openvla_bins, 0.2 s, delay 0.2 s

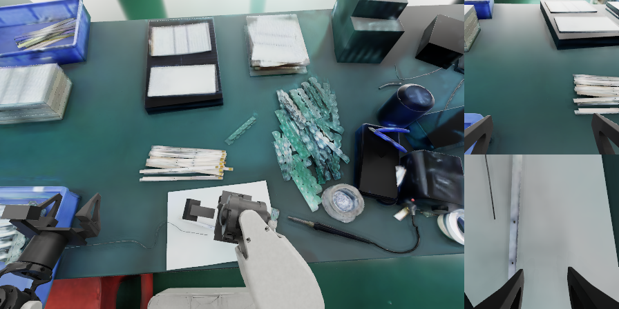R -10 156 548, -15 26 95, 17 -94 29, 39. L -347 100 494, 3 -70 71, 100 1 -4, 89. Camera 624, 0 -42 -91

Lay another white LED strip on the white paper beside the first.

111 113 134 129 126 119 112 128 128 128 128 128 128 253
